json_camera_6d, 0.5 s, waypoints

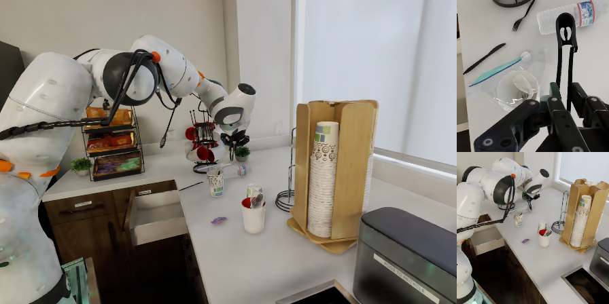R 19 -19 1059, -15 60 79, 99 10 11, 20. Camera 521, -6 -96 -27
{"arm": {"position": [0.019, -0.019, 1.059], "rotation": [0.013, -0.796, 0.605, 0.989, 0.100, 0.109], "gripper": 0.020}}

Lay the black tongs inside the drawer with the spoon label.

{"arm": {"position": [-0.183, 0.023, 1.154], "rotation": [-0.212, -0.706, 0.676, 0.929, 0.070, 0.364], "gripper": 0.001}}
